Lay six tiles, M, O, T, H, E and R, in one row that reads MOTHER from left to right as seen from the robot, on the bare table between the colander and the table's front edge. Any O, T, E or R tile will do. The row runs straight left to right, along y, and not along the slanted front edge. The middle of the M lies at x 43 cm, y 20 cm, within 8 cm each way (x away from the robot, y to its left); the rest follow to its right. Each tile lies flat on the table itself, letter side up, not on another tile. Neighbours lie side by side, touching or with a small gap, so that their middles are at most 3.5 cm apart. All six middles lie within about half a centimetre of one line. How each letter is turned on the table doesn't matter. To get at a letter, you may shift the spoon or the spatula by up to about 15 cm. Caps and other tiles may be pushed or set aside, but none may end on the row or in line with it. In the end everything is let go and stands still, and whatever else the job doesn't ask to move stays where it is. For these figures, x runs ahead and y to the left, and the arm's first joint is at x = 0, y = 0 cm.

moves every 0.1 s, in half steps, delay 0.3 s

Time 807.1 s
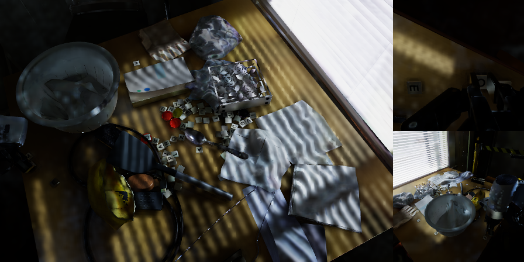C562 R383693326500600500422500563017e374532268

hold
hold
hold
hold
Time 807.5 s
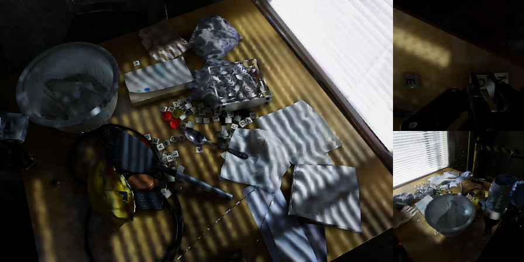C562 R383693328501600501423500564017e374532268

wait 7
R502502501
R502504501
R502504501500500500514
R502504501500500500507
R502504501500500500507
R502502501
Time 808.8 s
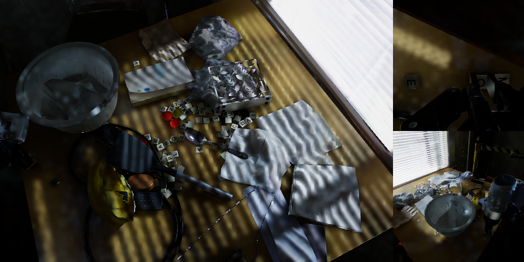C562 R383693327501600500423500564017e374532268

R503484499
R501464498
R511424483
R517386466
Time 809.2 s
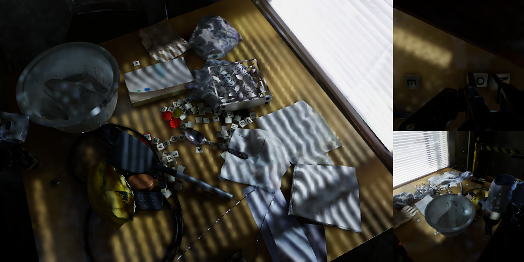C562 R383693327501600500423500564024e374531267

R554372431502502501500
R586374397
R620400378503506499505
R638424374503510499505
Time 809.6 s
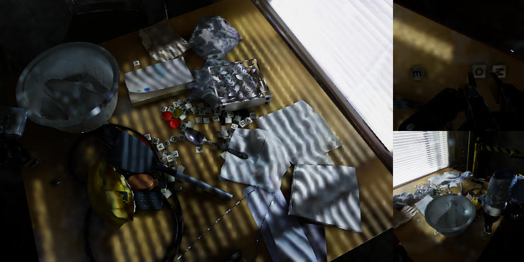C562 R386684327500600499424500565024e371527260

R650446389503514499500
R657458407503518499500
R664468438504522502500
R671472465504524502500
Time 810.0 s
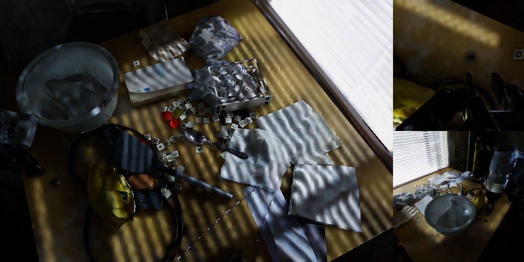C562 R407671311501600499428501569029e367521246

R674480509504524502500
R675492543503524504500
R667510582503524504500
R661522608502524505500
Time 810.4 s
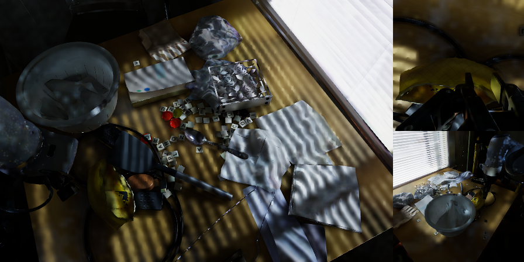C562 R433665303503600500439502579029e371521243

R649538633502524505500
R640548646502522505500
R624570652500516504500
R613588651500510504500
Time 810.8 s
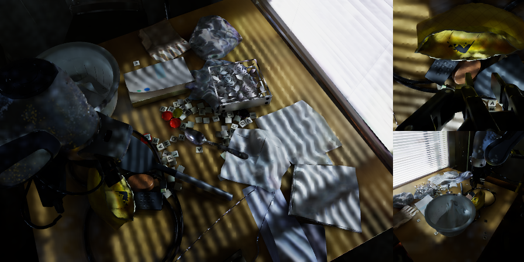C562 R457663314503600501448501586029e383528251

R587610627500506504500
R568624602
R547618568
R533602543
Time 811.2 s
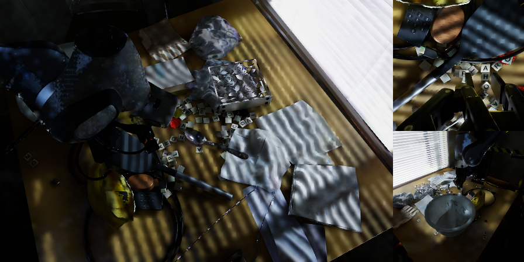C562 R470669332502600501453500588029e396540262

R525576526
R520556519
R518540513
R516530512
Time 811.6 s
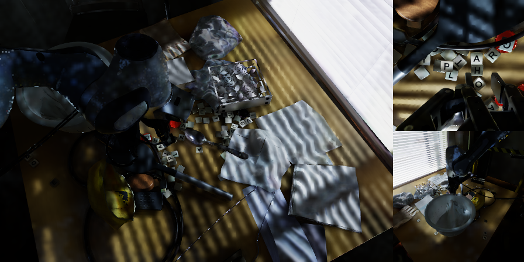C562 R475687342500600500454500589029e404555271

R514522512
R513516509
R512514508
R510512507
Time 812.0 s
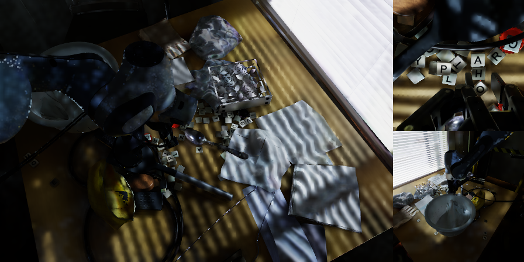C562 R476691342500600499454500589029e406559273

R510512507
R510512507
R508510506
R505508503
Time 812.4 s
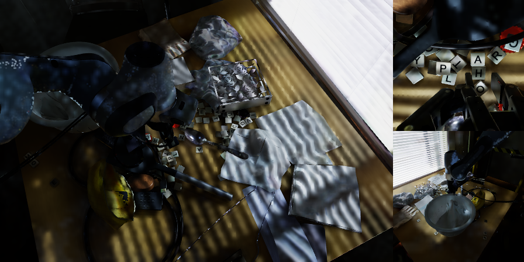C562 R476691343500600500454500589029e406559273

R503504504
hold
hold
hold
